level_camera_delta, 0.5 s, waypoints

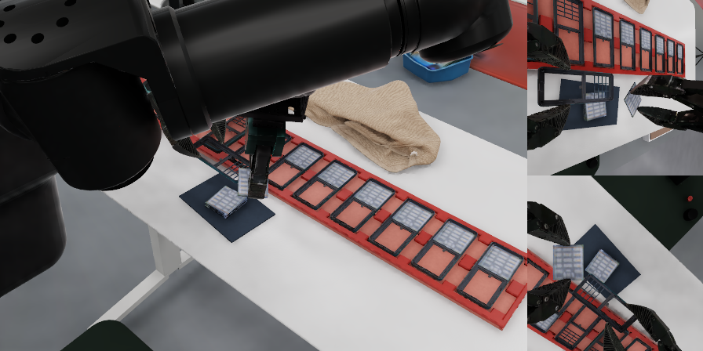R -16 679 740, -13 97 22, 1 -22 98, 51. L -98 701 851, 51 72 -47, -68 0 -74, 54. Camera 763, 0 67 74, 100 0 0

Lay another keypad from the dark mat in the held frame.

R518498503489461483494 L523499479500500500487
